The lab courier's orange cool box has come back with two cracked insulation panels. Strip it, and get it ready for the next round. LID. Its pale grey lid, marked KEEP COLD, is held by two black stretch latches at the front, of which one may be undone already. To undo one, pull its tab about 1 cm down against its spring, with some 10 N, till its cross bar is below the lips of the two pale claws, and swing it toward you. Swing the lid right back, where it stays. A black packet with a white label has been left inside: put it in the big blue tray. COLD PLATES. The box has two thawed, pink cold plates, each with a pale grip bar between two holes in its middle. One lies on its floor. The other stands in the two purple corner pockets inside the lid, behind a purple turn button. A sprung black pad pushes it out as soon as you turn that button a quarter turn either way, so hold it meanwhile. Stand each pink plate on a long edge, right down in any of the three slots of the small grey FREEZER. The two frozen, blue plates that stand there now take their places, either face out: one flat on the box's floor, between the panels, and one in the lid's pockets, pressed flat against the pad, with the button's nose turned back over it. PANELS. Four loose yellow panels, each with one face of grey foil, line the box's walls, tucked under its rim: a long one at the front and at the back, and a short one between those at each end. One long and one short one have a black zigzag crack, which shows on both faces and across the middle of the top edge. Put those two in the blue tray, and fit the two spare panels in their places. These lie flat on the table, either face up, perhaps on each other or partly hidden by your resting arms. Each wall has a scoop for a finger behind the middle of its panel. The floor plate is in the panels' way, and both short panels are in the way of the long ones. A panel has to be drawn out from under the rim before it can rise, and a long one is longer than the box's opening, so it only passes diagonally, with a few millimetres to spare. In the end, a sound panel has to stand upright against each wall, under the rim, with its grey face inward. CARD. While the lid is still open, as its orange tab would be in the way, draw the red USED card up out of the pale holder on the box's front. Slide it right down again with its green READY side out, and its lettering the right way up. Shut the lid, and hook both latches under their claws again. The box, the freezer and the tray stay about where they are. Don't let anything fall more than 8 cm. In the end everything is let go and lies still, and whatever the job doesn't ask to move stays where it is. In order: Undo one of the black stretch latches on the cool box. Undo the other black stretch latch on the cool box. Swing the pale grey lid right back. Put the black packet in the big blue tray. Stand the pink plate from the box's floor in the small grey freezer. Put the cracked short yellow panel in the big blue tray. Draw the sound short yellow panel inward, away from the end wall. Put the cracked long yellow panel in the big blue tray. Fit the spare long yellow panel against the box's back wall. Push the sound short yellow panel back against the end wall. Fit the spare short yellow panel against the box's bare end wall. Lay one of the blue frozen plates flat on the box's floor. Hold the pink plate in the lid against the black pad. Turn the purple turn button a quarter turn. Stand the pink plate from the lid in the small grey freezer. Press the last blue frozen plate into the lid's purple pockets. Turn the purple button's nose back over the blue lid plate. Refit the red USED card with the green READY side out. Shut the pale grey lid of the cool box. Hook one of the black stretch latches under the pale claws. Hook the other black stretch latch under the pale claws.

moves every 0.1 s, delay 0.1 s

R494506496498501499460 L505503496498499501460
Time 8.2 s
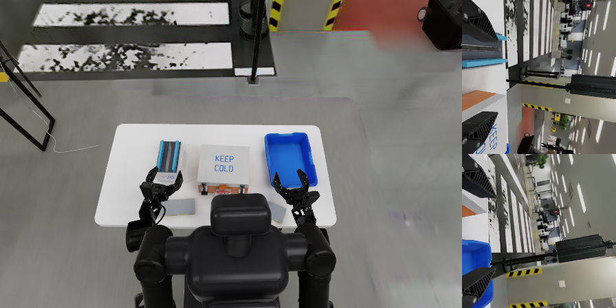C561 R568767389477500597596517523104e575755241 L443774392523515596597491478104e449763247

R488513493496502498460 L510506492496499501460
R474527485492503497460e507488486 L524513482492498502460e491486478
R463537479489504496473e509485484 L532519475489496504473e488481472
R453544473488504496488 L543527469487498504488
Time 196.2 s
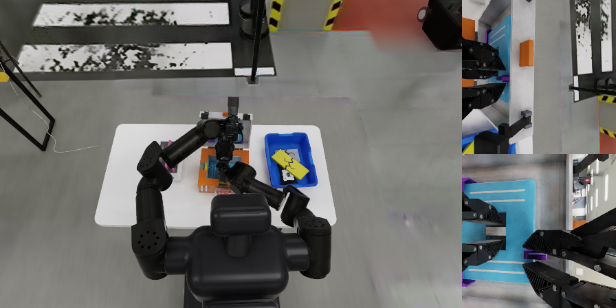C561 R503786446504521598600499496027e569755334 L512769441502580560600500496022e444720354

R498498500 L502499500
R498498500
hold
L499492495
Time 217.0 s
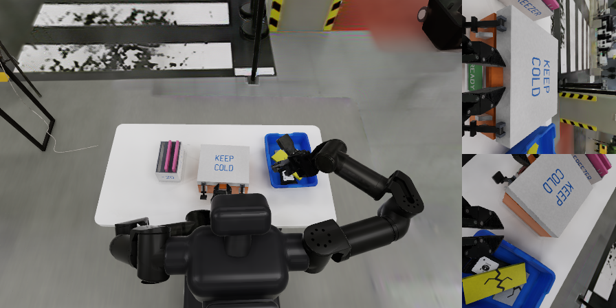C561 R559776392470587539579500562010e635700317 L501802379503548588600500496034e416758303

L499507499
L500508499498500500490
L500505499
L500504499e501502494
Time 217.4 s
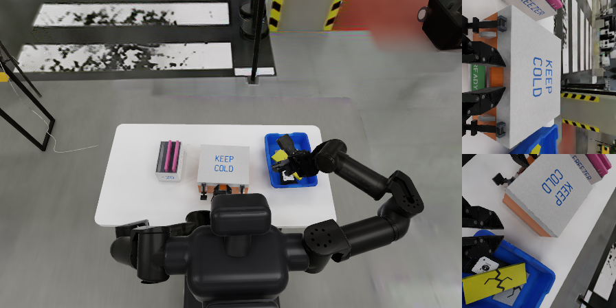C561 R559776392470587539579500562010e635700317 L501804379503549587600500496034e416759302

L500504500e501502494
L499504499
L500504499
L500504500
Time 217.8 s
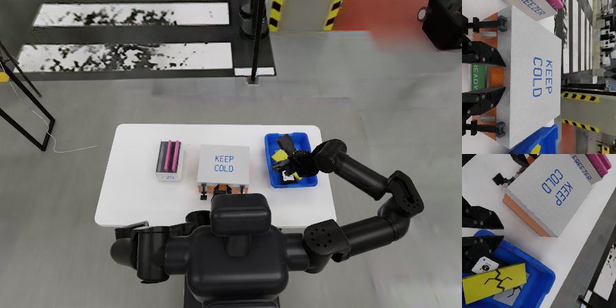C561 R559776392470587539579500562010e635700317 L501804379503549587600500497034e416759301

L500504500
L500504499
L499504499
L499504500
L500504500
L500504499
L500504499
R494502497501503501540 L500504500499500501521
R488504495502506501540 L499504500499500501521
R474512485503512501533 L499502500499500500518
R462517480505518502515 L500498502501500499507
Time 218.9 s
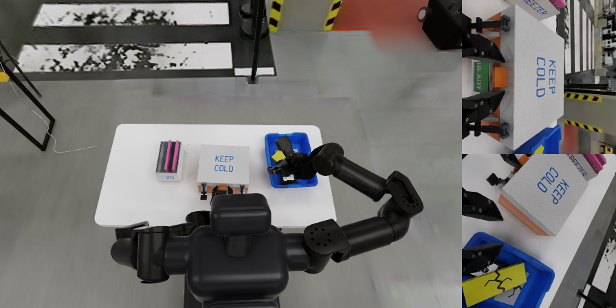C561 R555776392473585545584498554044e635702318 L500805378503550586600500496050e416760300

R456526467505518503506 L500493493e499502489
R457530463505518503500 L498489484e498502484
R459537455503517504500 L491490473496500500500
R462540452503516504500 L482491469494500500500
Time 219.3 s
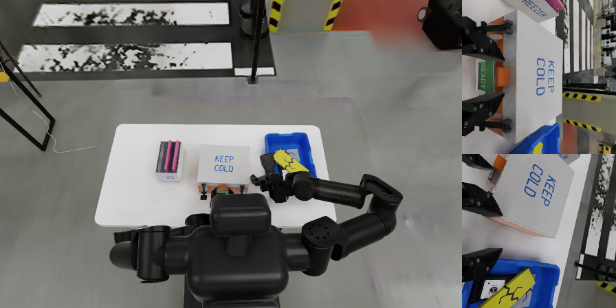C561 R540784383487578561596496526054e629715322 L500803373503551586600500496053e414759296

R466545448502514503500 L466501473489500500500
R468547446501513502500e459572485 L453514477484500500500e461469479
R476547457500512501500e464570462 L452516489486499501500e466469482
R480545468500510502500 L458518493488499501500
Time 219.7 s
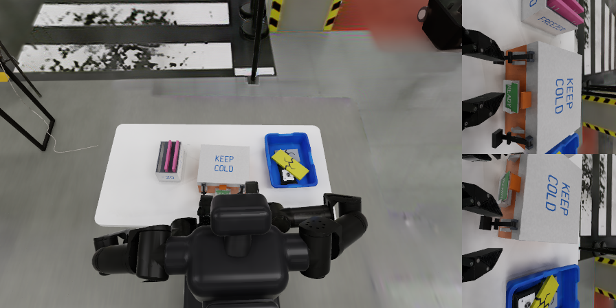C561 R526800366497573569600498505054e615741322 L485806362503566575600499496053e403751290

R493536490499508501500 L476517505494500501500
R498528503498503500500e490516480 L489516514
R501512509e496507488 L497509511
R502505501 L499502505
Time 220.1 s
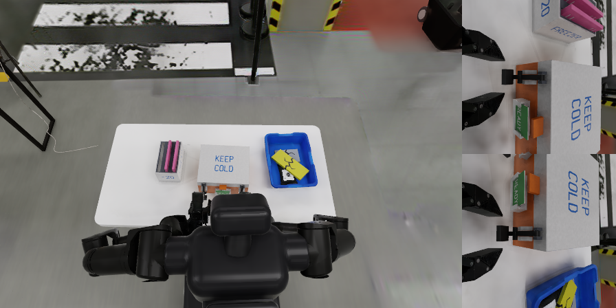C561 R523813363502573569600500497054e607755309 L476813364502572570600501496053e397745289

R500501500 L501498502
L500498502
L500498502
L500498502
hold
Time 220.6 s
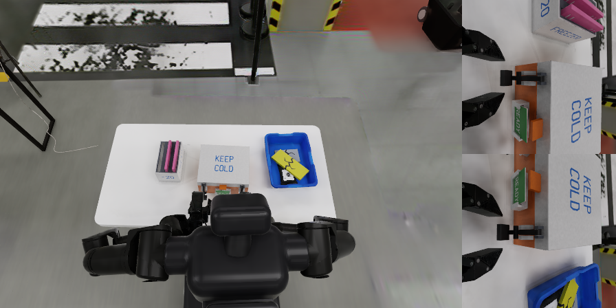C561 R523813363502573569600500497054e607756308 L476813364502572570600500496053e398745290

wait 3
R499504504 L501505504
R499508508501500500500 L501509508502500500500
R501510511502501500500 L501513512
R501511512e495506492 L502516511502500500500
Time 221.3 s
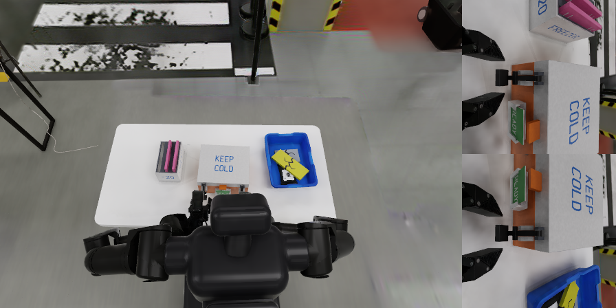C561 R522815365502572569600500497054e606756308 L477815367503570571600500496053e399746290

R501510510e495506491 L501513510
R502509508 L500511507
R501505505501500499460 L501506504500500500460
R500502502501500499460 L501502501500500500460
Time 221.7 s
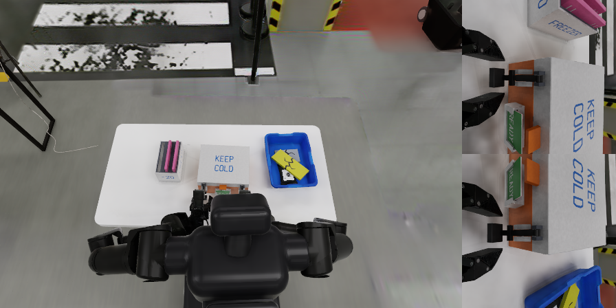C561 R523819369503571570600500497044e605758306 L477820371503569572600500496044e401749291

R500500500500500500460 L500501500500500500460
R500500499500500500469 L500501500500500500470
R499500499500500500469 L500501500500500500470
R499500500500500500469 L500501500500500500470
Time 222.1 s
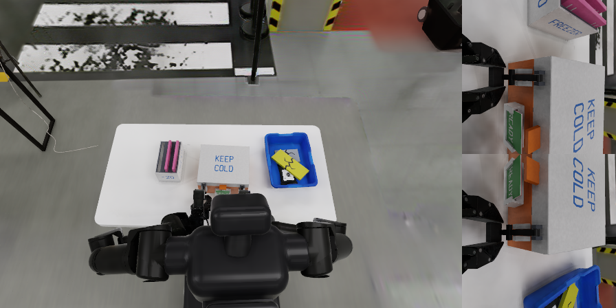C561 R523819369503571571600499497032e605758306 L477820371503569572600500496032e401749291

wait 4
R500504503504500500490 L500503502503500500490
R500507507508500500490 L500506505506500500490
R500515504507500500490 L500514501505500500490
R500521498503500500490e493509481 L500521497
R500521501505499500490e491509480 L500521500505500500490
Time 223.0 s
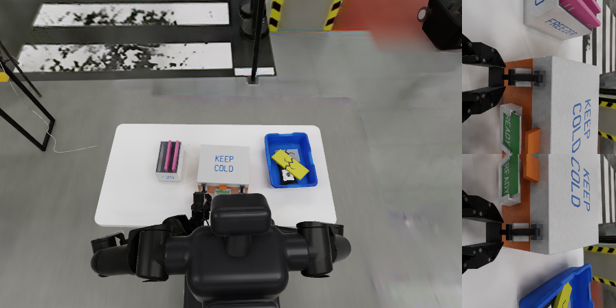C561 R523823372503562578600500496032e602760303 L477823374503562578600499496032e404752289

R500517506508499500490 L500517506509500500490
R500514509508500499490 L500514508508500500490
R500511507507500499490 L500513505506500501490
R500509504504499499490 L500511502504500501490
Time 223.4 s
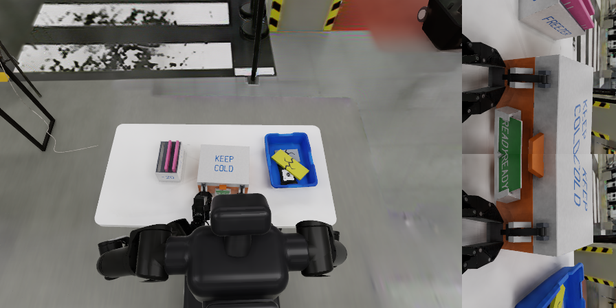C561 R523825377504550586600500496032e599763298 L478826379503549587600499497032e408755287

R500507501502499499490 L500508499502501501490
R500502501502499499490e497502493 L500503500
R500496500e501500493 L500497499
R500490499 L500491498e496497495
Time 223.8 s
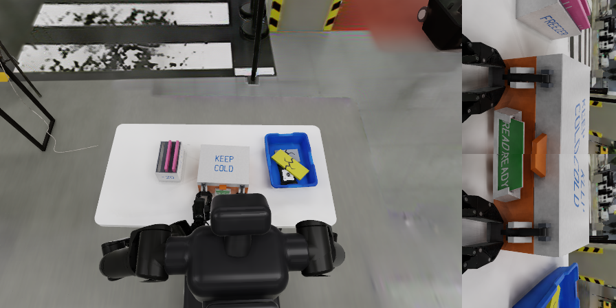C561 R523826378504548588600499496032e597764297 L478826379503547588600500496032e409757287

R500493499 L500494498e498498495
hold
L500502498
L500502498
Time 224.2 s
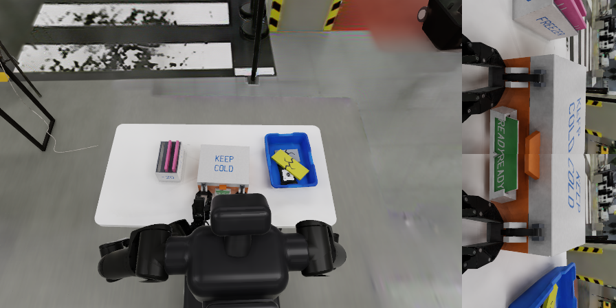C561 R523823378503548588600499496032e598764297 L478824379503548588600500496032e408756286

L500502498
L500502499
L500502499
L500502499
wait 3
R500501500499500500521 L500501499500500500521
R500501500499500500521 L500501499500500500521
R500500500500500500518 L500500499500500500518
R501498502501501501507 L500495503501499499507
R501498501 L500495503
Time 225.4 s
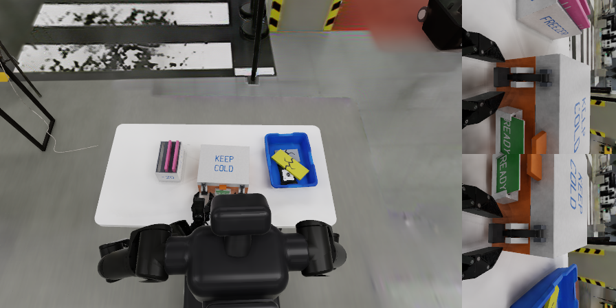C561 R523824377503549587600500497051e598763297 L478825378504549587600500496051e408756285

L499496503
L500497502
L500498502
hold
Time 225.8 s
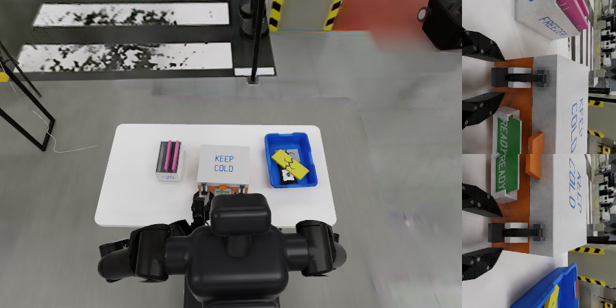C561 R523824377503548587600500497051e598763297 L477825379503549587600500496051e408756285

hold
R500494490 L500494489
R499489479 L500489479
R505483473 L492483472
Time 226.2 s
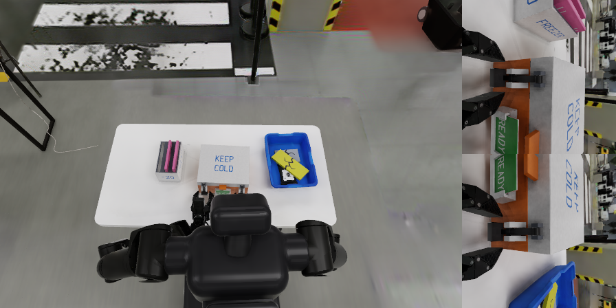C561 R523822375504548588600500496051e600763296 L477822377503548588600500497051e406754285

R513476473 L484477471
R526472486e531483482 L472473481
R534471496e535477483 L465473490
R530478502 L471480498
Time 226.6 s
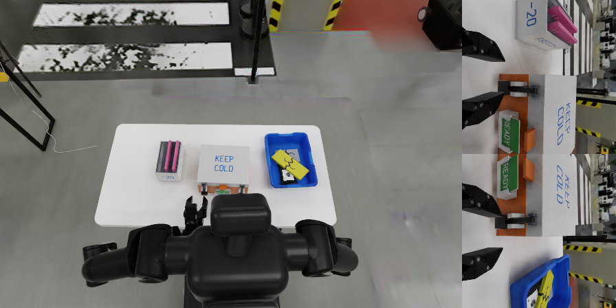C561 R531812367503548587600500497052e609758291 L469812368503548588600499497051e397745281

R516485501 L483487499
R506494499 L493495498
R502499500 L497499499
hold
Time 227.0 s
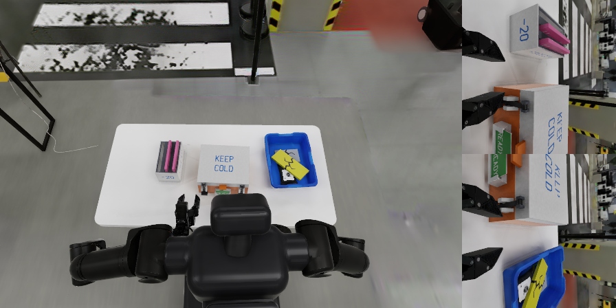C561 R538807368503548588600500496052e616753289 L462807368503548588600500497051e391737281

hold
hold
hold
hold
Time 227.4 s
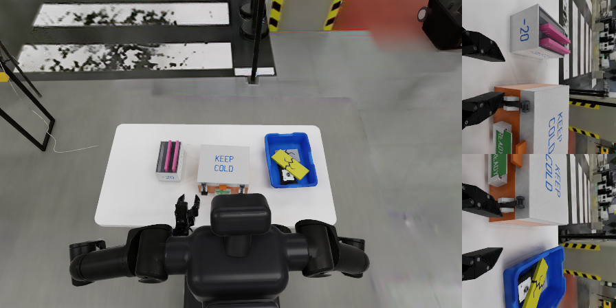C561 R538807368503548588600500496052e616753289 L462807368503548588600500497051e391737281

hold
hold
hold
hold
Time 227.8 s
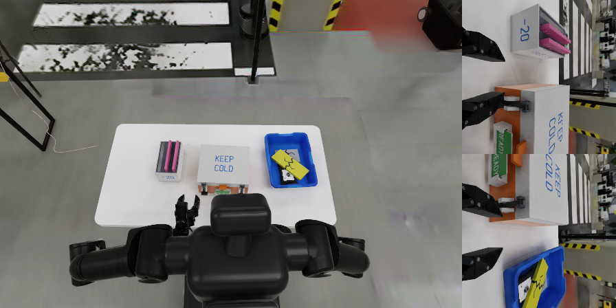C561 R538807368503548587600500496052e616753289 L462807368503548588600500497051e391737281

hold
hold
hold
hold
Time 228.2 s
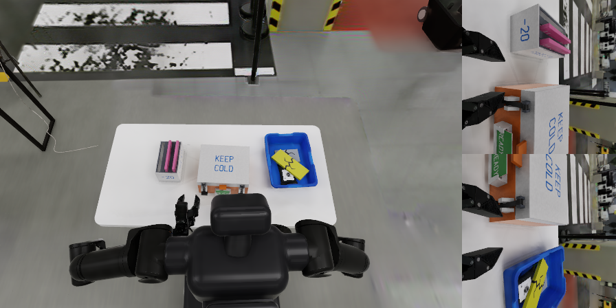C561 R538807368503548587600500496052e616753289 L462807368503548588600500497051e391737281

done
